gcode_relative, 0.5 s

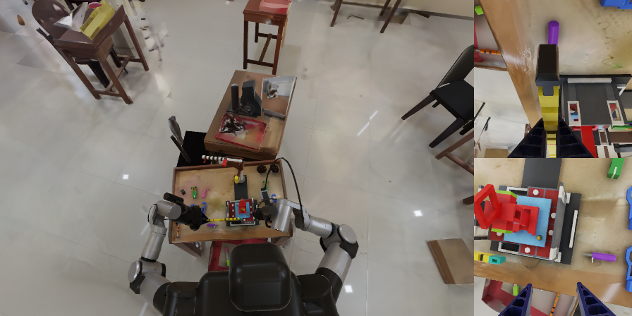R 367 -95 216, 36 22 -91, 18 -97 -16, 41. L 362 191 128, 1 -49 -87, 100 1 0, 10. Camera 51 19 1338, 50 -1 -87, -4 -100 -2

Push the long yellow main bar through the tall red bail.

T1 G91 G1 X16.1 Y57.2 Z-8.1 A-6.1 B4.0 C-6.6 S40.0
T2 G91 G1 X16.6 Y25.2 Z12.9 A0.0 B0.0 C0.0 S0.0
